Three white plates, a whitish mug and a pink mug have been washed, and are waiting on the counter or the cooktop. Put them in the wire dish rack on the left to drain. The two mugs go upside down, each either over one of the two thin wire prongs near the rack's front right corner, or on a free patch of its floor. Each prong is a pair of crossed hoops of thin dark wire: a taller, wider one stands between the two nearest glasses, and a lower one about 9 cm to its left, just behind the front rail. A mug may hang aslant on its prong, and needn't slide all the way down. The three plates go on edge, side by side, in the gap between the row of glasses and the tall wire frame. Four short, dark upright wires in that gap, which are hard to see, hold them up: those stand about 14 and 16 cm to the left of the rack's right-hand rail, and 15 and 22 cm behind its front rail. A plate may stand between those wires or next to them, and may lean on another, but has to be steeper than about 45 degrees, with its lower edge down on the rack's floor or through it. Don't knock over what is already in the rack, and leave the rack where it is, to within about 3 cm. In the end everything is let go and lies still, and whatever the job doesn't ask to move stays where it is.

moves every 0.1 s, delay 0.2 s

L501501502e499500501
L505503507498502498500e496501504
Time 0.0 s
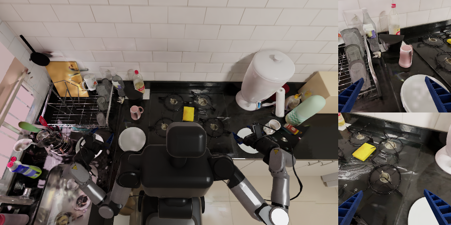C562 R612756363466557575591500541102e614722249 L407760360534529589593499464102e428769261

L512506515496504496500e490501510
L518508522494505495500e486502515
L524510528492506495500e483502519
L529511532490507495500e480501523
L533513534489508496500e478500527
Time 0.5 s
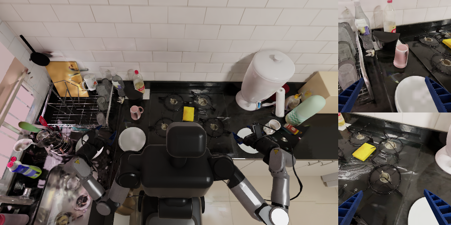C562 R612756363466557575591500541102e614722249 L412764367540533585591491461102e424769266

L536513534488508497500e477498531
L538514534486506498500e476496533
L539514532486505501500e476493535
L538514529486504503500e477490536
L534514526487502505500e478487537
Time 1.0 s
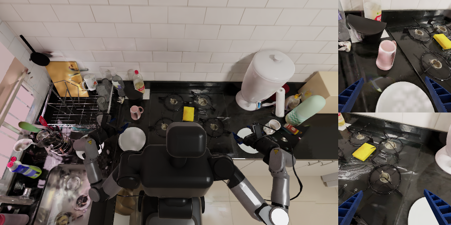C562 R612756363466557575591500541102e614722249 L429772383551549571586475456102e413768281

L529513524488500507500e479484537
L525513521489498508500e481481536
L519511519491497510500e482479534
L513510516493495511500e485477532
L507507515495494511500e487477529
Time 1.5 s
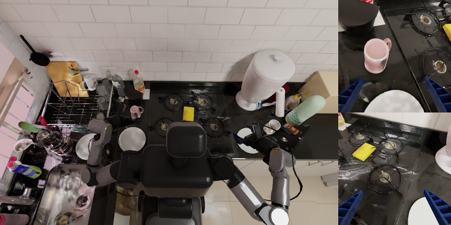C562 R612756363466557575591500541102e614722249 L443779395543570558590474465102e402760299

L503506514497493511500e489476525
L498503513499492510500e490476522
L496501511500493509500e492477518
L494500510501493508500e493479515
L493499508502494507500e495482512
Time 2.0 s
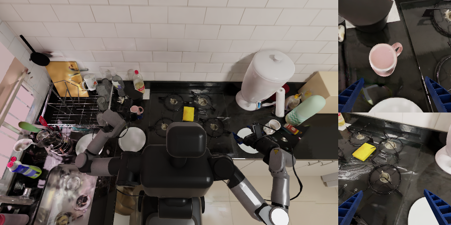C562 R612756363466557575591500541102e614722249 L444783403520579557597489480102e396749312

L494498506502495506500e496486508
L495498505502497504500e497489506
L497498503501499503500e498493504
Le500497502
hold
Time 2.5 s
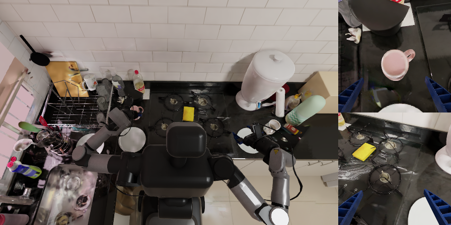C562 R612756363466557575591500541102e614722249 L440782406507579561599499490102e394742317

hold
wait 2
L501508507e503506503
L502526524500501499500e510517511
L506542534500503499500e516524516
L506539527e514520514
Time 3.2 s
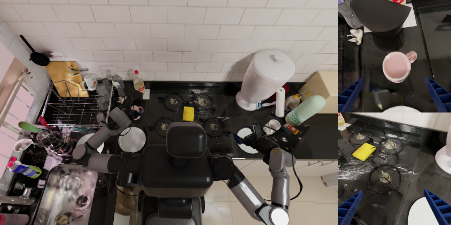C562 R612756363466557575591500541102e614722249 L440785409506579562599501489102e395742318

L505520511e507509507
L502504503
hold
hold
hold
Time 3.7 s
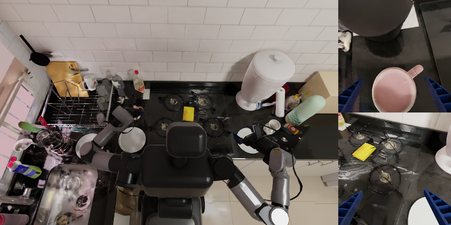C562 R612756363466557575591500541102e614722249 L442796417508579561599500487102e399749323

L500500501500501500460
L500500500500501500460
L500500500500500500460
L500499500500500500474
L500499500500500500482e497492502
L500499500500500500482e496491502
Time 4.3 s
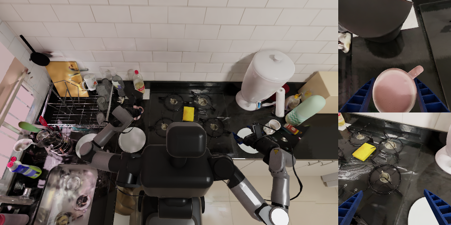C562 R612756363466557575591500541102e614722249 L442796418508579561599500487063e399748323

L500488500500501500482
L501477500
L488461502502501500490
L477453501503502500490
L462454501504502500490e479455477
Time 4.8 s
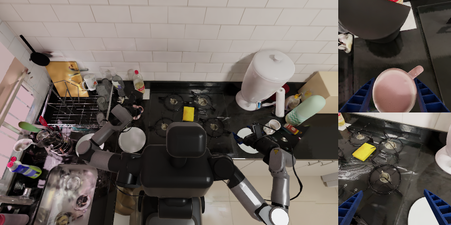C562 R612756363466557575591500541102e614722249 L442791417509579560599499486063e397743322

L456461499505503499490e481455470
L449465498504503500490
L450466497504503499490
L450464498504502498490
L450465498504502498490
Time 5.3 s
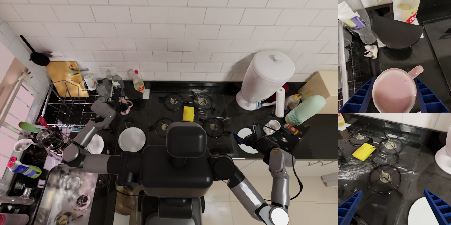C562 R612756363466557575591500541102e614722249 L423770416515575564597499478063e389726312

L451464499504502498490
L453464499505502498490
L454463499505502498490
L454463499504502497490
L454461500505503498490
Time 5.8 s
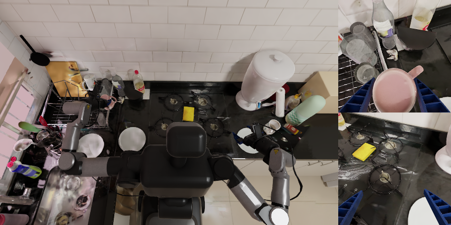C562 R612756363466557575591500541102e614722249 L398754415522571567596499470063e388722306

L454460501505503498490
L473475501503501498490
L492487503
L501495502
L500496502
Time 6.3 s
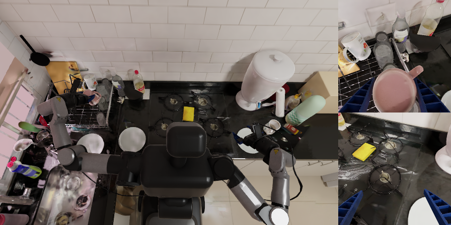C562 R612756363466557575591500541102e614722249 L380740414528566570594497465063e389716311

L499496501
L499496501
L499497501
L500498501
hold
hold
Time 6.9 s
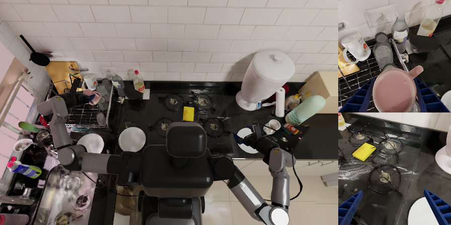C562 R612756363466557575591500541102e614722249 L380740414528566570594497465063e389716311

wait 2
L477521489495496502490e499500497
L437560462485489506490e499500491
L426572449481487507490e498501490
L459541467489492504490e499501494
L491508491497498501490
